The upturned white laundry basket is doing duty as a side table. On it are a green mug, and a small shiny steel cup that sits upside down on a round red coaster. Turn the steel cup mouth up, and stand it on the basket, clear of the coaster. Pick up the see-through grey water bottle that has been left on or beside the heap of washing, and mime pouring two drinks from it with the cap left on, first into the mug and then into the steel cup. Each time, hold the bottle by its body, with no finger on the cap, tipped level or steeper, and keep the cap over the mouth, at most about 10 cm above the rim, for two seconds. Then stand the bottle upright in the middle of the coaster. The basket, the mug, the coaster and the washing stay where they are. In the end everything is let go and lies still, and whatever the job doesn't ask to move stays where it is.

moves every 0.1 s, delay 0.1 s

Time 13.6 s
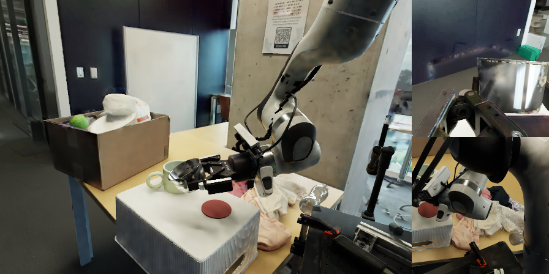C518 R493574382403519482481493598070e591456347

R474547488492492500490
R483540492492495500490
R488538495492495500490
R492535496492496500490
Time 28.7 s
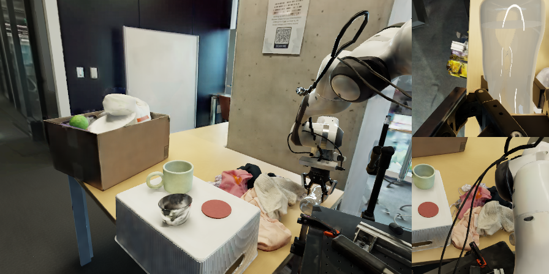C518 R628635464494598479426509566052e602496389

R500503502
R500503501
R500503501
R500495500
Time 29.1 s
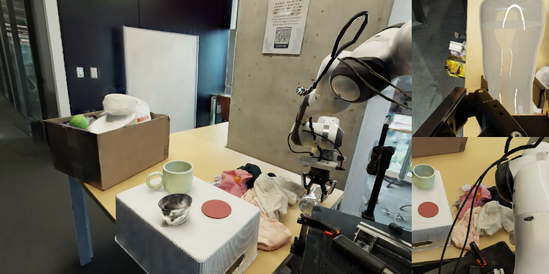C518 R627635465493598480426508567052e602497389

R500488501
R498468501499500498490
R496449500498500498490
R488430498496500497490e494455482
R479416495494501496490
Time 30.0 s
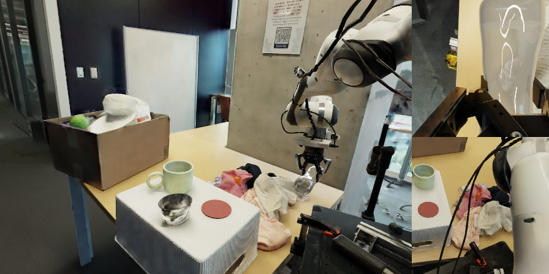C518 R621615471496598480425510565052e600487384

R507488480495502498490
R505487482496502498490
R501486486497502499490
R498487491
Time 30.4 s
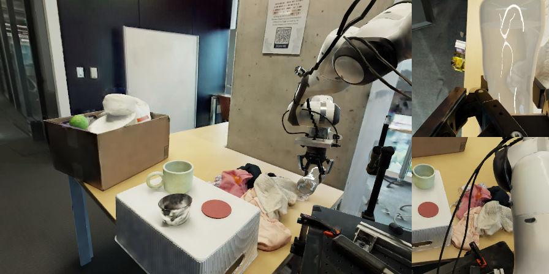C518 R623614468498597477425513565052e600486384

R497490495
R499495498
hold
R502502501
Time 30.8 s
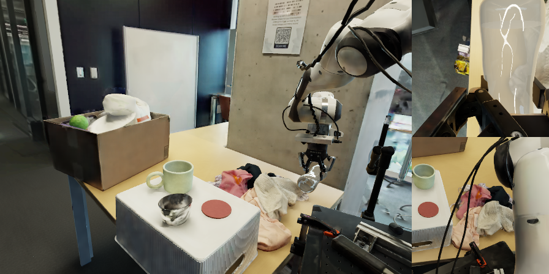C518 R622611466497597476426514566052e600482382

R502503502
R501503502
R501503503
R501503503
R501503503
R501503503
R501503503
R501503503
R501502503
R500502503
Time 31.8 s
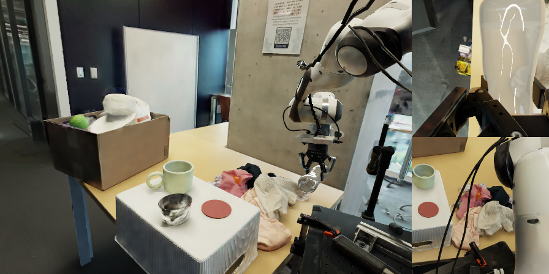C518 R623611465497597476426514566052e600482382

R500501504
R500501503
R500500503
hold
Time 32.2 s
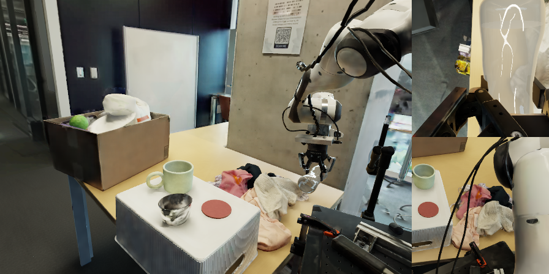C518 R622611466497597476426514566052e600483383

hold
hold
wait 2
R485486503498494505490
R471473506497487509490
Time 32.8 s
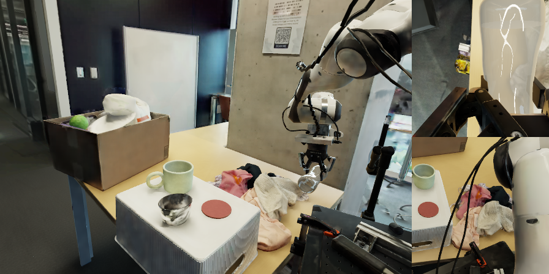C518 R623611466498597476426514565052e600483383

R454462499495481514490
R444454490493478516490
R445455481493480516490
R449459475493482514490
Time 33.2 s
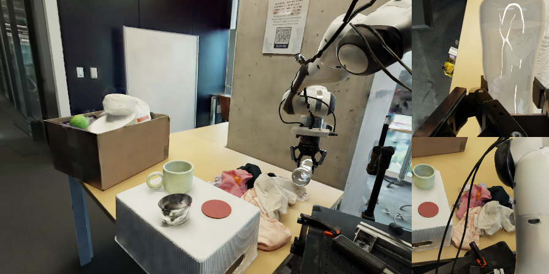C518 R609602468491596472413507550052e600480382

R454465472493483513490
R466474474494487509490
R466476473495488509490
R465476471495487509490
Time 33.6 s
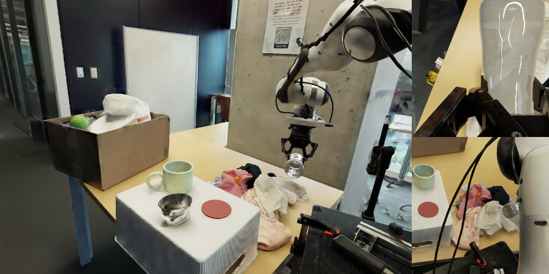C518 R598595464486593467408500538052e601475379

R461474467494486510490
R468477470495489508490
R468476469495489508490
R467476467495488509490
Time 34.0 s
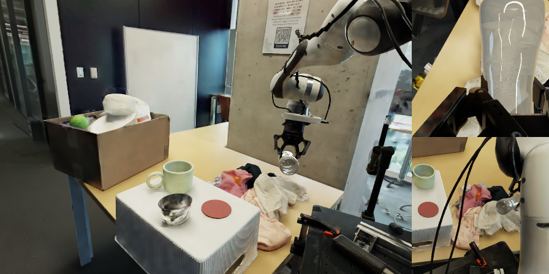C518 R587591458483591462404493527052e600472377

R463474463494486510490
R470478467495489508490
R470477466495489508490e508479489
R469477464495488508490e508479489
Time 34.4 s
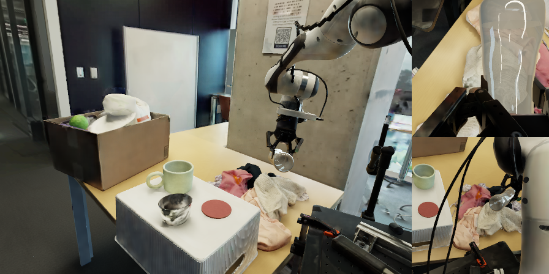C518 R578587453481589458402487517052e600470375

R465475461494487509490
R473478466495489508490
R473477466495489508490
R472477465495488508490
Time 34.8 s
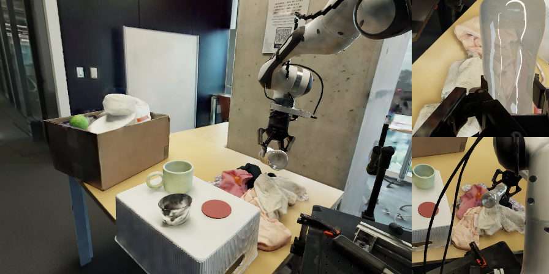C518 R568583447480586454402481507052e600467373

R467477462494487509490
R473480466495489507490
R471480467495488507490
R469479467495487508490
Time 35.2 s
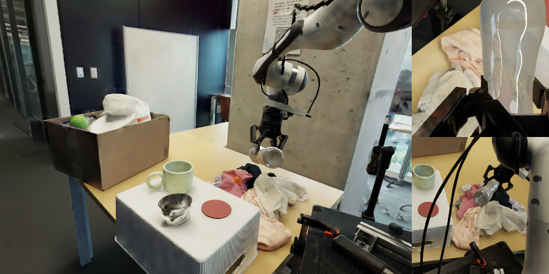C518 R559579439478583449404474498052e600465371

R465477465495486509490
R472480471496489507490
R471480470496489507490
R469480469495488508490
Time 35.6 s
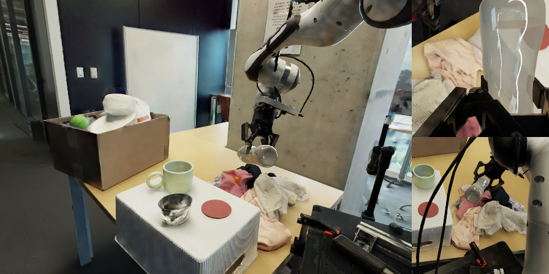C518 R549576432479580444407467487052e599465370

R465478466495486509490
R471481472495489508490
R469481472495488508490
R467481471495487509490
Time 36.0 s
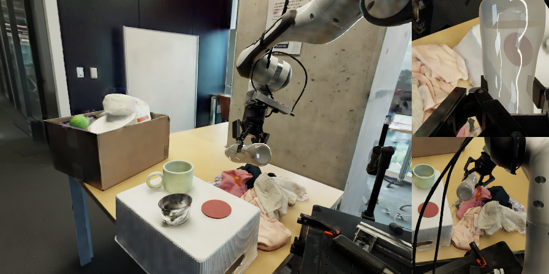C518 R539572425481577439412459477052e597465368

R463481469494486510490
R470486474495489508490
R468488474495488509490
R466489474494487510490
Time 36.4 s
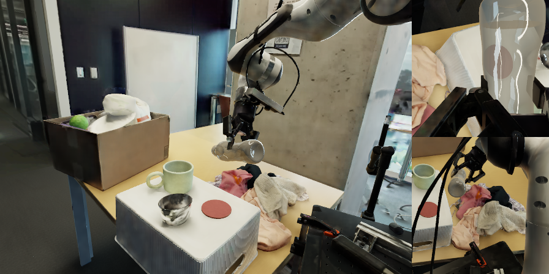C518 R531568418482574435418453469052e596466368

R463489472493486510490
R463491474493485510490
R466493477494486510490
R471494481494488509490
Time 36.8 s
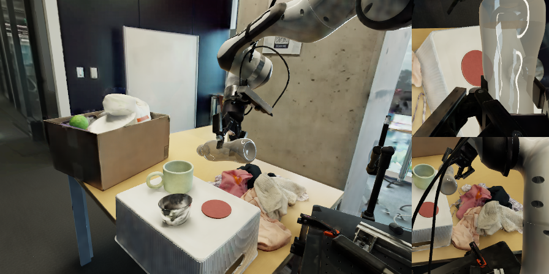C518 R522565411485570430427444460052e594469368

R477495484495490508490
R482495487495491507490
R485496488495491507490
R487496489494491507490
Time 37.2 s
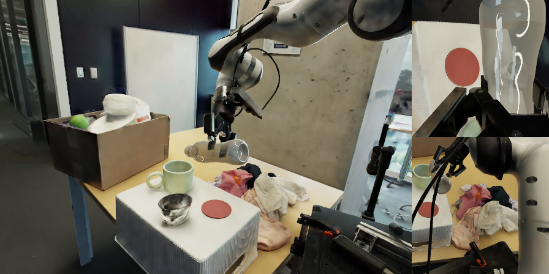C518 R515565408488568428435439454052e591473369

R488497490494492507490
R489498491494492506490
R489498491494492507490
R490497491495492506490
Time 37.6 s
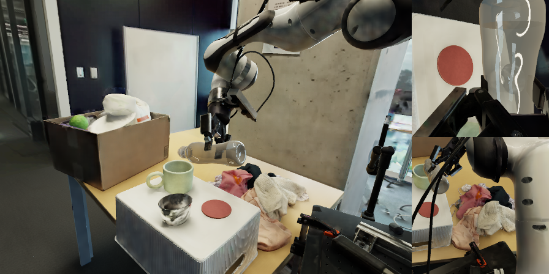C518 R513566406490566425442435451052e590477371

R492497492495494505490
R494496494496496503490
R497495495496498502490
R498494495496499502490
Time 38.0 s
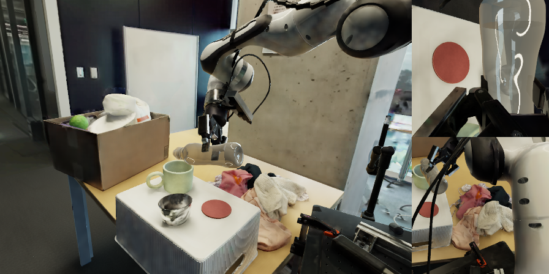C518 R511566405492564424447433449052e589480372

R499494494496499502490
R499494494496499502490
R498495495497499501490
R498497496
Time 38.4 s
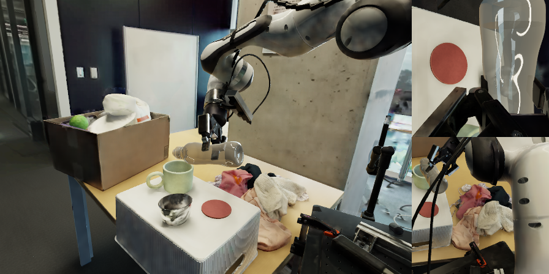C518 R511565404492563423448431450052e589481372

R498499498
hold
hold
hold
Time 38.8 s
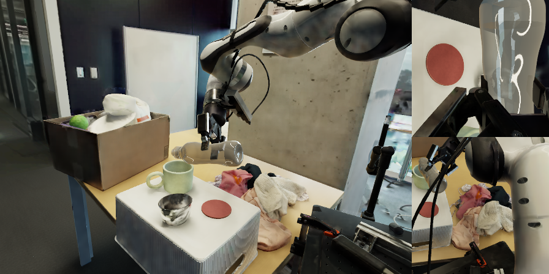C518 R510565404492562422448430450052e589481373

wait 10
R501498498503498506490
R502496496507495512490
R504496490510492517490
R506494483511491519490
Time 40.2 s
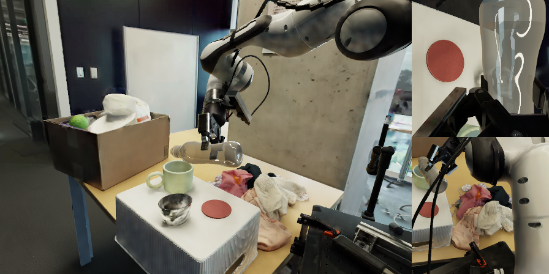C518 R510565404491563423454429447052e589480372

R511495471511488519490
R516496462510486518490
R521500453508483513490
R524504449506481509490
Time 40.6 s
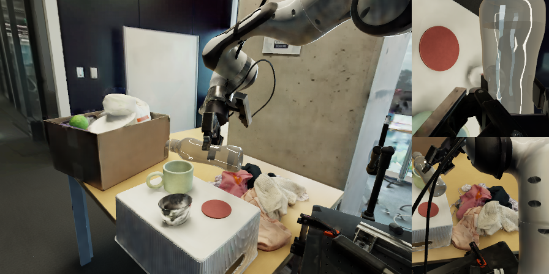C518 R510564399487566426473426438052e590471367

R524505455506483505490
R522507461504484500490
R521507468504486496490
R519507474503487494490
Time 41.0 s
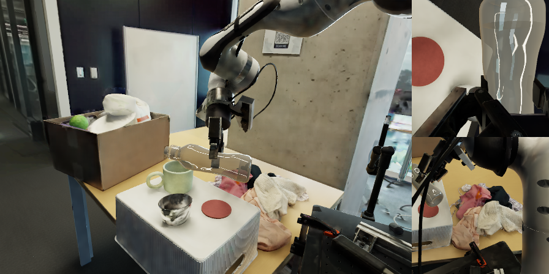C518 R514565385497567426486426434052e591464361

R517505480502489495490
R516504483501490493490
R515504487501491491490
R513505489501491490490
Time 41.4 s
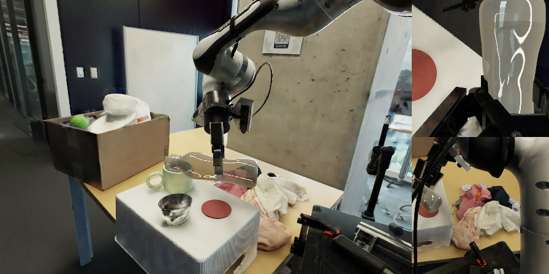C518 R517566379508566425487426434052e589465359

R510507492502492490490
R506507495502493492490
R505508497502492489490
R506509498501491485490
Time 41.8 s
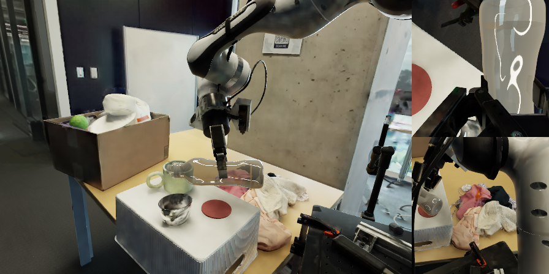C518 R519566377516565425485427434052e587466358

R504508500502492485490
R502509502502494489490
R501508504503495494490
R502505505503496497490
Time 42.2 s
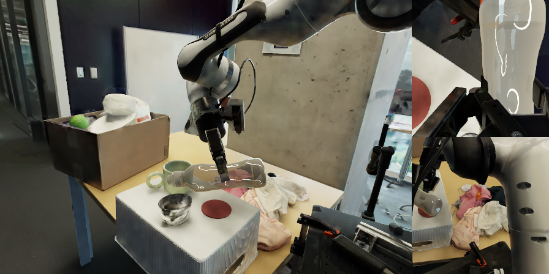C518 R520568375526561426480428434052e584472359

R503502505503497498490
R503501504502497498490
R502501502502498498490
R501502501
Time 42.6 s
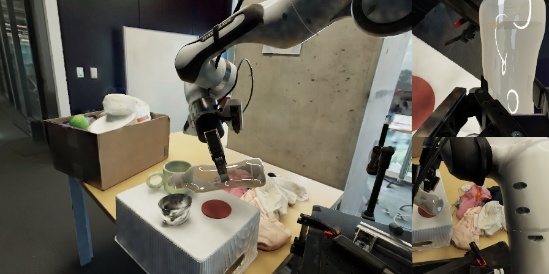C518 R520568376529562427480430432052e583473360

R501502499
R500502499
hold
hold
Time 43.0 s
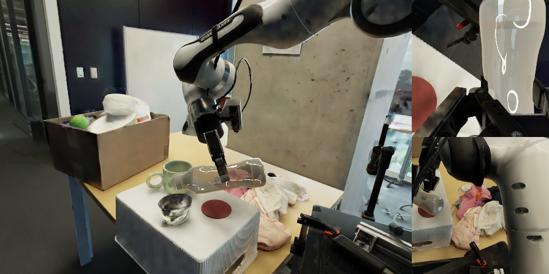C518 R520569376530562428480430431052e583474359

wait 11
R500496501499499509490
R499492503499499517490
R499490505499499525490
R500487503498500529490
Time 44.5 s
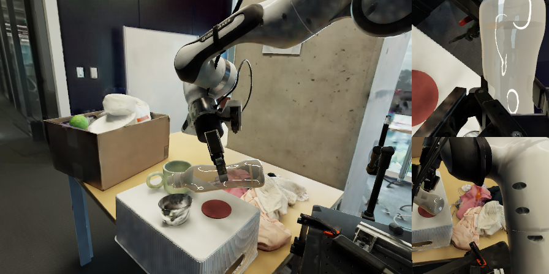C518 R520569378527565429486429431052e584472360

R501486501497500531490
R502487499497500532490
R502489499498500532490
R502491499498500532490
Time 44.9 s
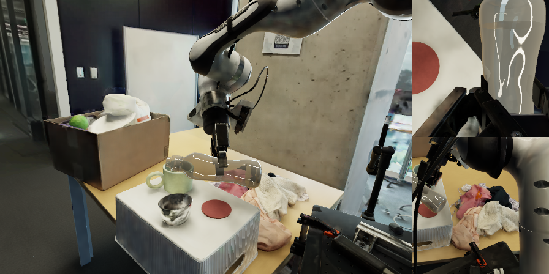C518 R518566382508569428510427432052e590464360

R502492500498500532490
R502493501498500532490
R501494503499500532490
R500494504499500532490
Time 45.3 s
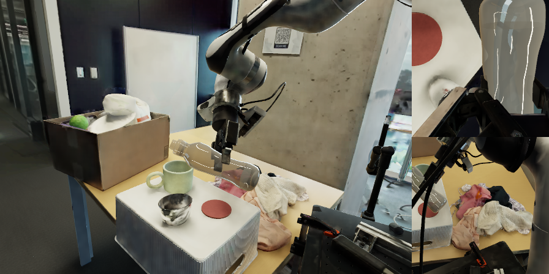C518 R518565384491567426529431434052e596459361

R499495504500500532490
R499495505500500532490
R499496506500500532490
R499496507500501532490
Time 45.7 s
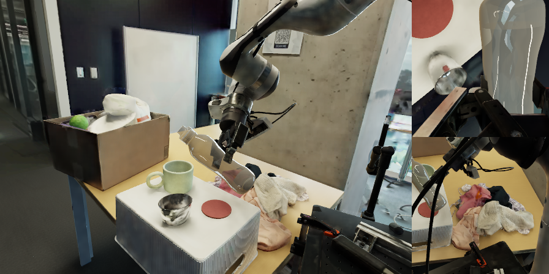C518 R518565387474560424549441436052e600458363

R498497507500501532490
R497499508500501532490
R496501508500501532490
R496502508500500532490
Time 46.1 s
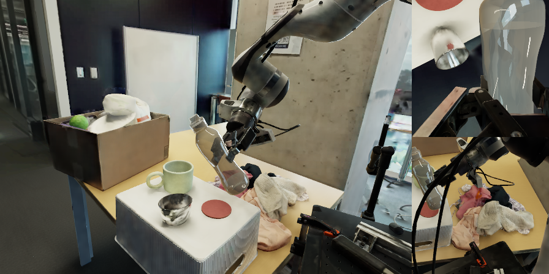C518 R518564390458549424565457437052e603458367

R497503507499500532490
R497503507498499532490
R496504507498499533490
R495506508498500533490
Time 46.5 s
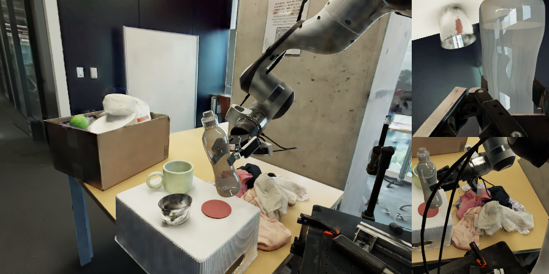C518 R518566392447533422576480439052e605464374

R494512507499500527490
R494518506499501521490
R494520505499501514490
R494518504499501509490
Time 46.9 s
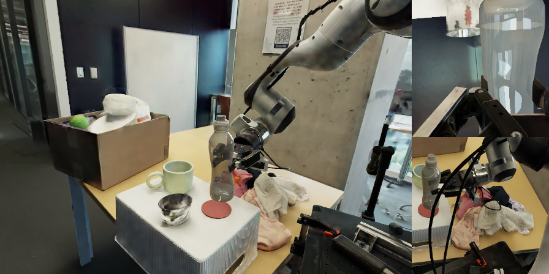C518 R518570393442522422579493439052e606470379

R494512503500501507490
R494508503500501506490
R495507504500501505490e503511508
R496505504500501504490e504509508
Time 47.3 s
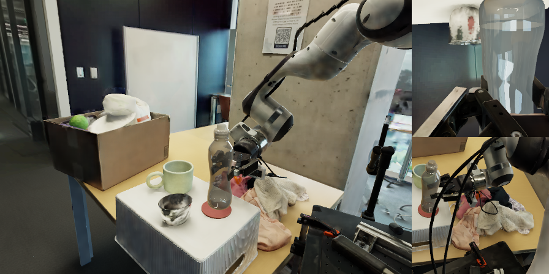C518 R517575393442519421580496440052e605475382

R498507504500502504490
R500510504501501503490
R500512503
R499512502
